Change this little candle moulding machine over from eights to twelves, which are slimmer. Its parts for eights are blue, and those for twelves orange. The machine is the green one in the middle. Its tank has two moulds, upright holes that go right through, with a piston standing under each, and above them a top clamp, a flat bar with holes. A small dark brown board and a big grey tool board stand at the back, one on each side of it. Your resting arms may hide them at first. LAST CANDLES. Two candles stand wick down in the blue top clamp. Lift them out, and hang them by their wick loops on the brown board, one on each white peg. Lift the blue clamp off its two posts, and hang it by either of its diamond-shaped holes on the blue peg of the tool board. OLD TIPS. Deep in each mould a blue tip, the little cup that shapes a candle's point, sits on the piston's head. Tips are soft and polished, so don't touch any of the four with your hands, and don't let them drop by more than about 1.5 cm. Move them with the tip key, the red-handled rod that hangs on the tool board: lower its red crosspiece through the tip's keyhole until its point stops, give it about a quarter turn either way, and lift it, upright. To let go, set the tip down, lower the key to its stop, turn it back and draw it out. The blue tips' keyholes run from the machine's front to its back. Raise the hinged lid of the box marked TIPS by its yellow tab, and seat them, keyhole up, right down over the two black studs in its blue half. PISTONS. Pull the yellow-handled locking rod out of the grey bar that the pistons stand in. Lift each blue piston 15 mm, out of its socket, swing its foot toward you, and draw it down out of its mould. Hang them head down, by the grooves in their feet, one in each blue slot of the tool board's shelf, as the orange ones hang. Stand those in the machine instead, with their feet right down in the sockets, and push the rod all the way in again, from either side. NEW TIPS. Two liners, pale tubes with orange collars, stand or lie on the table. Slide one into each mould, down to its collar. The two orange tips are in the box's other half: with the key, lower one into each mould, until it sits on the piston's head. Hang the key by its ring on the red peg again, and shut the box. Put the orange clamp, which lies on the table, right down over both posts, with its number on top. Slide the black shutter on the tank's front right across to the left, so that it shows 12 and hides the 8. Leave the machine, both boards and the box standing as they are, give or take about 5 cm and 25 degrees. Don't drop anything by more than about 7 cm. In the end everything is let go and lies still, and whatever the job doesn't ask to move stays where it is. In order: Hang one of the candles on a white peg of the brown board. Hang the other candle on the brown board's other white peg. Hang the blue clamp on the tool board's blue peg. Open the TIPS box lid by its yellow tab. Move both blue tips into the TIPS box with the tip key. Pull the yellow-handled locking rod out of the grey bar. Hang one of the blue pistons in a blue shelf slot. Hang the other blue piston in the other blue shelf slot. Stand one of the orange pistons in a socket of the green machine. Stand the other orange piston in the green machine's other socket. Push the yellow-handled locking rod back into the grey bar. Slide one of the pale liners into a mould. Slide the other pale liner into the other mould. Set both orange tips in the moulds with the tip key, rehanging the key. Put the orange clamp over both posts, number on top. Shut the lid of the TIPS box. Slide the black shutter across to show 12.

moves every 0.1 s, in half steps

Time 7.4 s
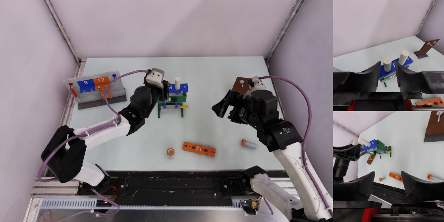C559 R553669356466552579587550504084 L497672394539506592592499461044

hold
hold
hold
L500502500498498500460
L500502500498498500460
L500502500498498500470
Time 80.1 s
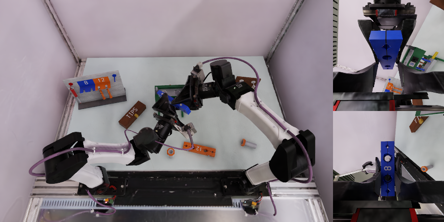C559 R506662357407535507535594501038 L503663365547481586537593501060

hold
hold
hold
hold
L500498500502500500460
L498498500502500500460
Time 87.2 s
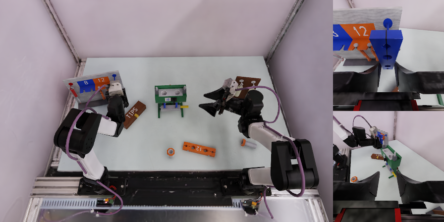C559 R537682375410501543543500590053 L437712405479520596598502521038

R500496500 L501498508
R500496500 L501498508
L501496508
L501496508
L501498508
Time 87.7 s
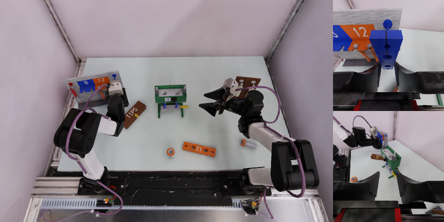C559 R537682376410501544544500590053 L438712406479520596598501521038

L501500504
hold
hold
hold
hold
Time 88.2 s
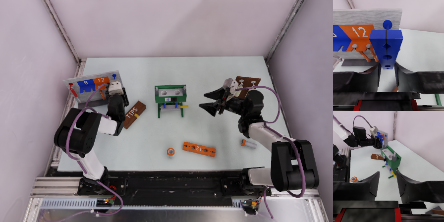C559 R537682376410501544544500590053 L438712406479521596598500521038

hold
L499500506
L500500512502500498490
L498500516
L497500519
L499496520
L497496521
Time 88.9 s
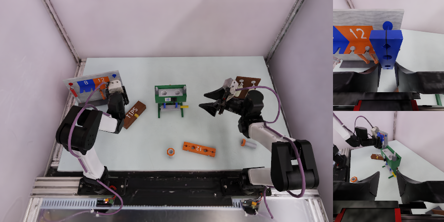C559 R537682376410501544544500590053 L437712409478521595598499522038

L497498521
L497500519
L498500514
L498500514
L498502514
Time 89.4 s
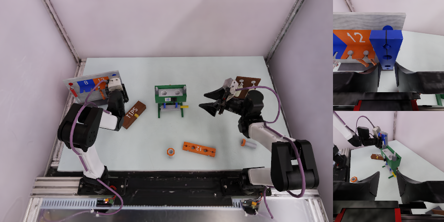C559 R537682376410501544544500590053 L437713412479521596598499522038

L498502514
L500504514
L500506512
L499506508
L499504504
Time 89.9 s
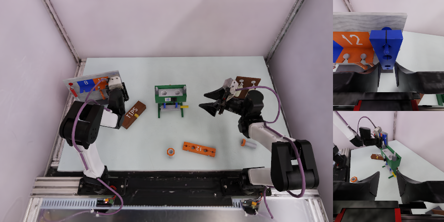C559 R537682376410501544544500590053 L436713414479521596598498522038

hold
hold
hold
R475504498513498490522 L498502500500500502516
R452508493523496478522 L498502500500500502516
R434512492534494469517 L498502498498500502515
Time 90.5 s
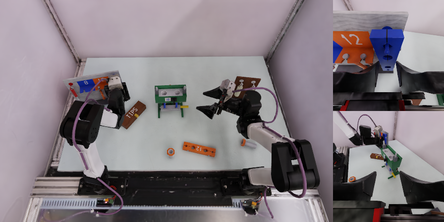C559 R533683375409502542542494591074 L436714415479521596598498522052

R426512493539494464500
R434510502543498461500 L507492477
R436514508544502459500 L514486455
R436516508544502459500 L512482431
R436516508544502459500 L508472416
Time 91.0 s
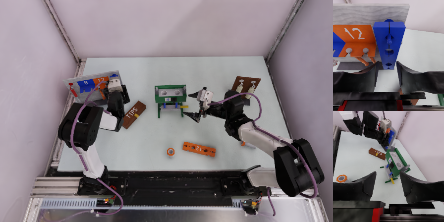C559 R519684372408511538533467588075 L436715411479522595598499522053

R443516511541502462500 L479464424
R449518514537502464500 L448468437
R458522514531504467500 L427478448
R459520512530502469500 L416488454492500501500
R457516509528502470500 L424494455488504502500
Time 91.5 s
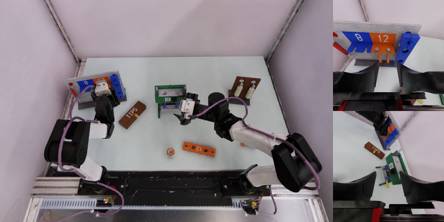C559 R509687371410520540522443579075 L426705402475517595597497526053

R453512507530500469500 L431496456488510504500
R467508507523500478500 L462506463488512504500
R467508507523500478500 L464512463486514502500
R465512507523502476500 L462512463486514502500
R452510503526498474500 L445506458486512502500
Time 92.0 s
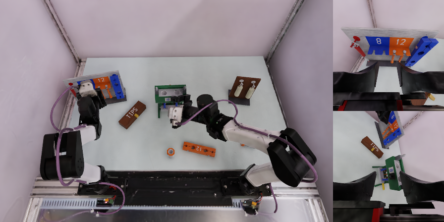C559 R501689371414527543512429569075 L410701397475519595597498526053

R460506502519498481500 L458504464490510501500
R464508505521500479500 L467502467490512501500
R463510510523500478500 L467502471490514500500
R449510508527498476500 L449494467490514500500
R458510504521498481500 L460488476494510501500
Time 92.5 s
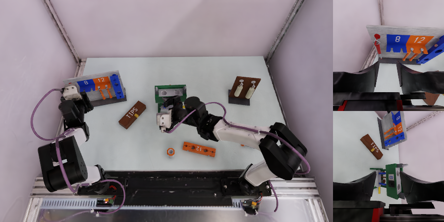C559 R494690371416531544502420561075 L398701391474523594596498527053

R453514507525498476500 L462478492496514503500
R443516513528498473500 L462478502496516503500
R443512513527498476500 L462480504496514503500
R435524514526498474500 L470496519496510501500
R434530520528498473500 L500516538494512499500
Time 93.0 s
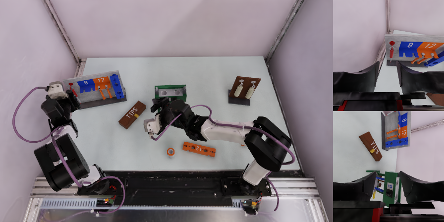C559 R483694372420537547488413548075 L385697390474523594596500526053

R431528525529498475500 L511524547494512499500
R425536527529498475500 L514512536498510500500
R428536529529498477500 L513494522502508502500
R420532534529498479500 L510480513505506505500
R441518525524498486500 L510478511507506505500
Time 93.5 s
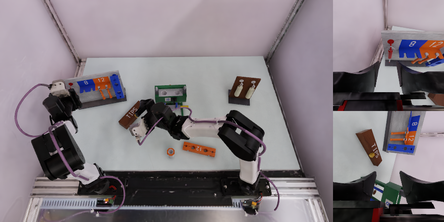C559 R470704377425543551473411535075 L385701394477527594597498524053

R447520522523498489500 L510480511505506505500
R454520517519498491500 L512482510505506503500
R450516518517498493500 L511484508505506503500
R457524510514498496500 L509486507505504503500
R470524504512498498500 L505490503
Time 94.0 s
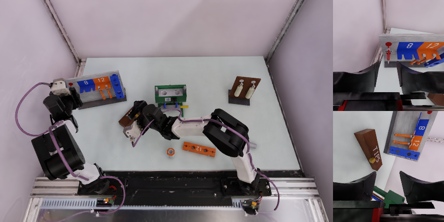C559 R464710381428545553466411529075 L386700395479525594598499522053

R478520503509498503500 L502494500
R480510503509498505500 L500496498
R482506501507498505500
R484508500507498505500
R484512498505498503500
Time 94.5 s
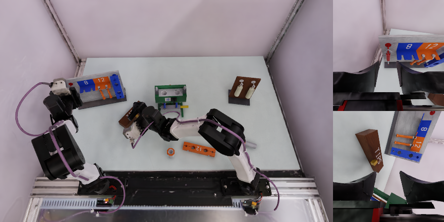C559 R463713381428544554465410527075 L386699396479524595598500522053

R486520498
R488524498
R488520498
R487512496 L500504498
R489506496 L500506498
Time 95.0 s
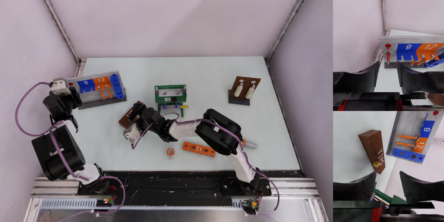C559 R462716382428544554465410527075 L386698396479523595598500522053

R489504496 L500506498
R489504496 L500506498
R491504495 L500506498
R491504495 L500506498
R493502495 L500506498
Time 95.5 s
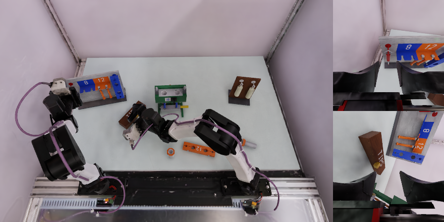C559 R461717381427543554466410526075 L386698396479523595598500522053

R496500499 L500506498
L500506498
L500506498
L500506498
L502506498
L502506500
L502506498
L500504498
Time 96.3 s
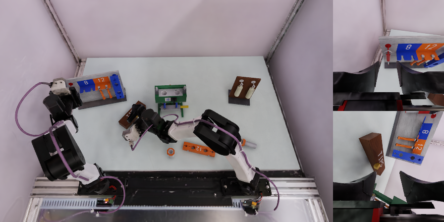C559 R461717381427542554466409525075 L386698396479523595598500522053

L500506498
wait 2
R498508502
R496518503
R493524505
R491524507
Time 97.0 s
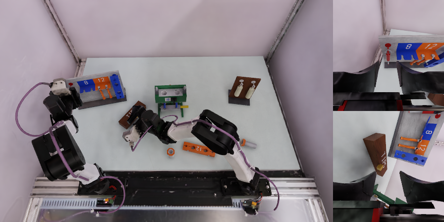C559 R461721381428544553465410526075 L386699396479524595598500522053

R485512510
R482500513
R478494515503500506500
R480494515
R485496510
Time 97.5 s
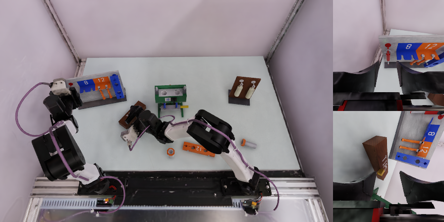C559 R458723383427543554466410525075 L386699396479524595598500522053

R493498505
R496496503
R496492503
R496486503
R496480501
R498474500
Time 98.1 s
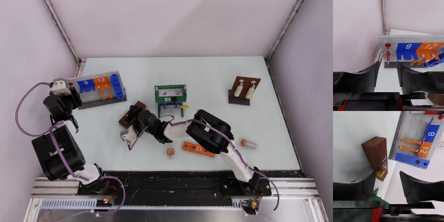C559 R457723383427542554466409525075 L386699396479524595598500522053

R498472500
R498466500
R498460502
R498456502
R496452503
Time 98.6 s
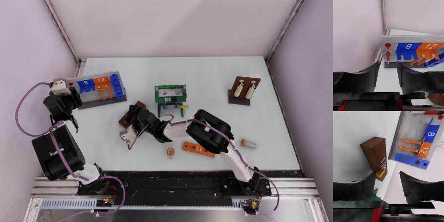C559 R457723384427543554465410525075 L386699396479524595598500522053

R494446503500500498500
R491442505498500498500
R489438508495500495500
R486434512495500495500
R482430513495500495500
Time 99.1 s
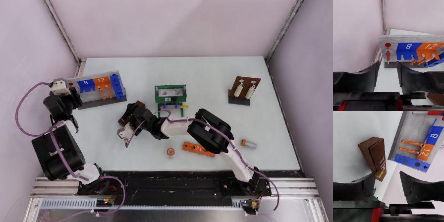C559 R454720385430549552460413528075 L386699396479524595598500522053

R480430515493500495500
R482442515491500491500
R488462512488500486500
R494484511485500482500
R498506510483500478500
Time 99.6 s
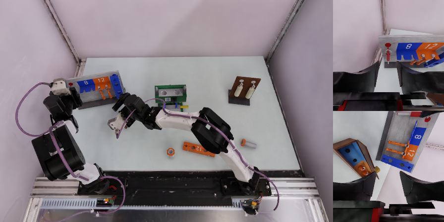C559 R448706389430548552461413528075 L386699396479524595598500522053

R505528505483500478500
R510542502483500478500
R514542498483500480500
R512540498485500482500
R512538500485500484500
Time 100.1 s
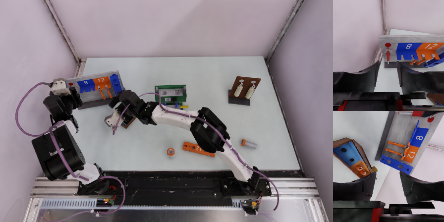C559 R446705391433554551456416531075 L386699396479524595598500522053

R512538500485500484500
R510538500485500484500
R510536500486500486500
R510536500486500486500
R512536500486500486500
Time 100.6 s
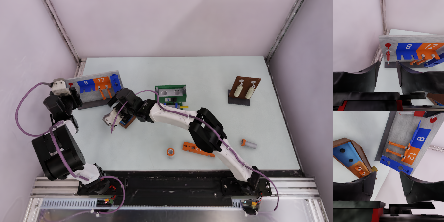C559 R444705392435557550453418533075 L386699396479524595598500522053

R512536500486500486500
R512536500486500486500
R512536500486500486500
R512536500486500486500
R512536500486500488500
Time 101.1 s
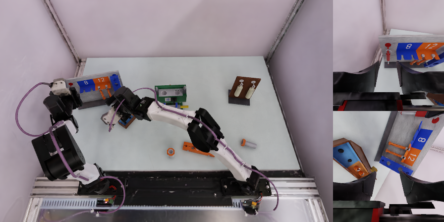C559 R443705393436560549451420534075 L386699396479524595598500522053

R514536498486500488500
R512536498486500488500
R512536498486500488500
R512536500486500488500
R514536498486500488500
